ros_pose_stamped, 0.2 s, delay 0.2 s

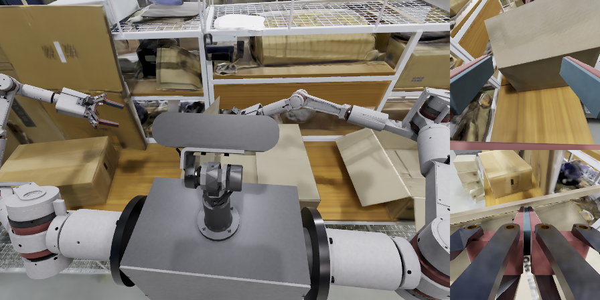R 567 81 406, 17 84 -52, 98 -20 -1, 0. L 520 431 484, 23 -85 -48, -94 -7 -33, 73. Base. Head 0 47. Camera -130 -41 981, 71 10 -70, 10 -99 -3
right_pose: {position: {x: 0.5672, y: 0.0806, z: 0.4065}, orientation: {x: -0.676, y: -0.549, z: -0.379, w: 0.312}}
right_gripper: {position: 0.0000}
left_pose: {position: {x: 0.5200, y: 0.4309, z: 0.4836}, orientation: {x: 0.570, y: -0.644, z: 0.457, w: 0.229}}
left_gripper: {position: 0.0729}
base: {forward: 0.0000, left: 0.0000, turn_left: 0.000}
head: {pan: 0.000, tilt: 0.819}

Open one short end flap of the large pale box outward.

right_pose: {position: {x: 0.5632, y: 0.0984, z: 0.4204}, orientation: {x: -0.677, y: -0.550, z: -0.378, w: 0.311}}
left_pose: {position: {x: 0.5189, y: 0.4453, z: 0.4963}, orientation: {x: 0.569, y: -0.644, z: 0.457, w: 0.229}}
left_gripper: {position: 0.0719}
head: {pan: 0.000, tilt: 0.817}
